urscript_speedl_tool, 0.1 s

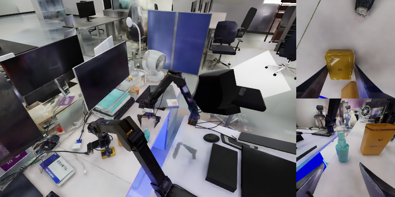R -1 770 696, -12 24 -96, -99 2 12, 88. L -244 812 528, 1 100 -2, -35 3 94, 59. Camera 825, 0 61 80, 100 0 0

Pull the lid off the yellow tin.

speedl(in_tool([0.000, 0.000, 0.000, 0.00, 0.00, 0.00]), a=5) # right
rq_move(0) # right
speedl(in_tool([0.000, 0.000, 0.000, 0.00, 0.00, 0.00]), a=5) # left
rq_move(202) # left
